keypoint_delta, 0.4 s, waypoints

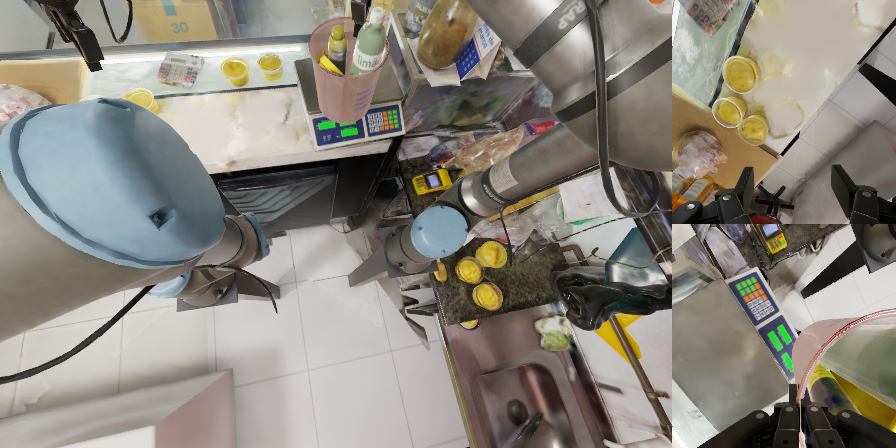R 80 380 571, 1 100 -9, -27 -9 -96, 4. L -486 409 484, -36 93 -3, 67 23 -70, 71. Camera 751, 7 95 31, 100 -8 0

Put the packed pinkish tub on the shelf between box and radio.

R608438477499499497502500505 L500500500497498503503500497
